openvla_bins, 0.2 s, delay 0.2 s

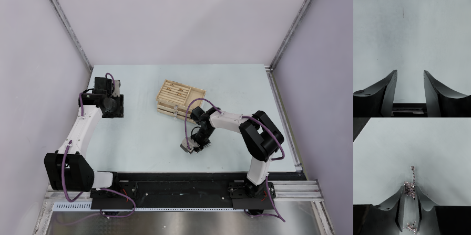R 97 158 992, -38 75 54, -69 -62 38, 15. L -270 -13 920, 1 1 100, 100 0 -1, 40. Camera 952, -1 -51 -86

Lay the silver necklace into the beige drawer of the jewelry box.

131 116 110 127 129 127 0 128 128 128 128 128 128 118
